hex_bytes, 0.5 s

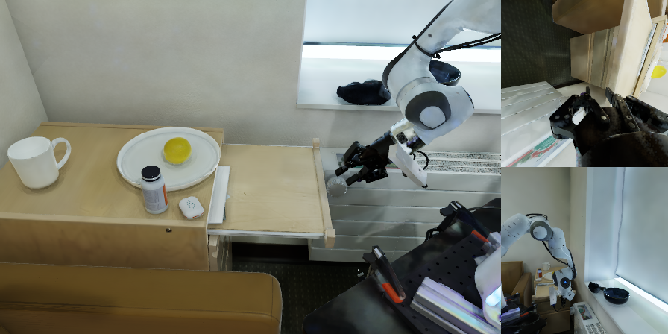R 257 685 793, -70 72 3, -72 -70 2, 40. Camera 829, 0 64 77, 100 0 0

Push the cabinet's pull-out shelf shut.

8137F7836800800800864
